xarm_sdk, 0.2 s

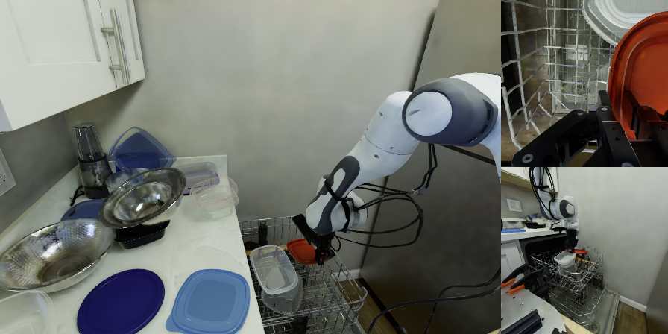R 494 74 -136, -2 1 -100, 100 -4 -2, 18. Camera -81 528 551, 87 -27 -42, -29 -96 2
arm.set_servo_cartesian([493.7, 73.6, -135.8, -178.6, -0.5, 87.5])
arm.set_gripper_position(177)

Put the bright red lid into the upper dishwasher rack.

arm.set_servo_cartesian([512.8, 51.3, -170.1, -179.3, -0.4, 86.4])
arm.set_gripper_position(0)
